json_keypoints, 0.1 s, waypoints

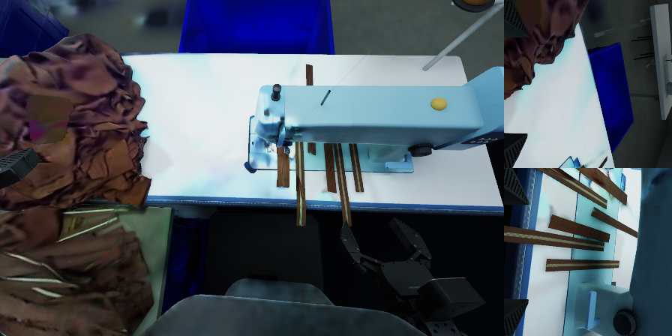R 142 -241 45, 80 6 -59, 10 -99 4, 108. L 262 442 243, 73 -33 -59, -40 -92 1, 108. Camera 147 27 522, 23 4 -97, 3 -100 -4
{"right": {"points": [45.2, -248.2, 115.7, 135.2, -177.7, 42.2, 148.3, -304.7, 47.4]}, "left": {"points": [174.3, 481.0, 314.2, 236.9, 383.0, 243.8, 288.1, 500.1, 242.2]}}

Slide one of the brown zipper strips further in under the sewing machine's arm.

{"right": {"points": [36.7, -224.9, 120.7, 131.5, -156.6, 51.2, 137.9, -284.2, 52.0]}}
